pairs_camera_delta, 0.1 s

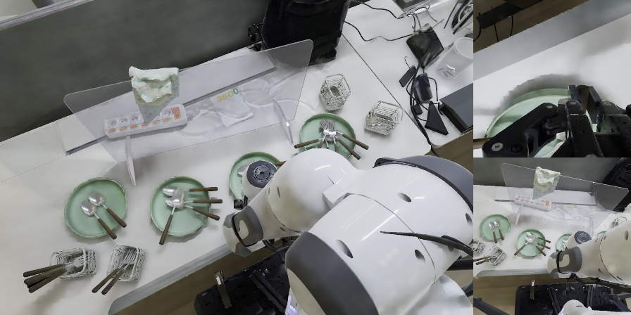R 56 169 974, 0 39 92, -100 4 -2, 15. Camera 1039, 0 -38 -92

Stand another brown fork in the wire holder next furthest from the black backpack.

position x=-25 y=-3 z=-43 rotation rx=-4.0 ry=+1.2 rz=+2.3 grip=-15
